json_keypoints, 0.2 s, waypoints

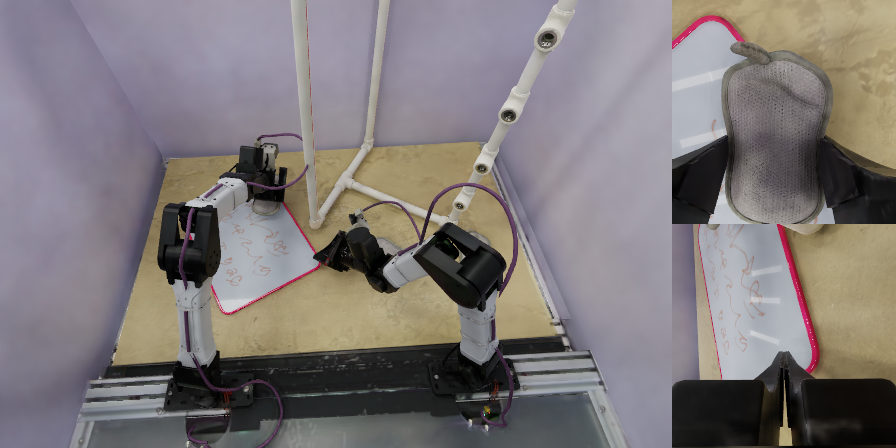R 329 45 41, 64 63 -45, 7 -63 -78, 0. L 547 191 54, 66 -14 -74, -21 -98 0, 77. Camera -158 10 915, 56 -2 -83, -5 -100 -2
{"right": {"points": [252.3, -30.1, 94.6, 328.1, 51.3, 48.6, 329.5, 38.8, 33.1]}, "left": {"points": [468.0, 207.6, 142.4, 537.0, 143.5, 53.7, 557.3, 238.2, 54.0]}}

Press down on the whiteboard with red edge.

{"right": {"points": [244.0, -14.8, 82.7, 322.1, 64.6, 36.9, 323.2, 52.1, 21.4]}, "left": {"points": [468.1, 209.8, 139.5, 541.4, 165.6, 51.0, 553.2, 219.6, 51.0]}}
